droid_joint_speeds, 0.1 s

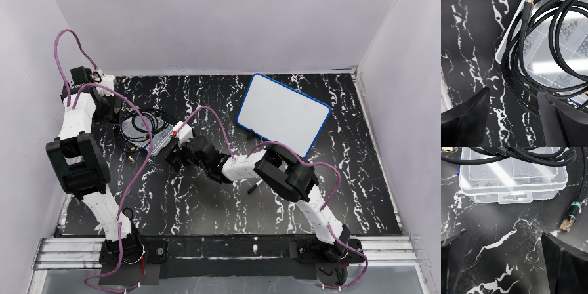R joints 56 130 77 36 3 2, 345 196 45, 58 76 -30, 79 -61 -1, 80. L joints 17 109 93 -47 10 20, 423 416 120, 48 -3 -88, -7 -100 0, 54. Camera -182 29 957, 51 0 -86, 0 -100 -1

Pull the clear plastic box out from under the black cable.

[0.00, 0.02, 0.03, -0.03, -0.02, -0.01, 0.10, 0.00, 0.00, 0.00, 0.00, 0.00, 0.00, 0.39]
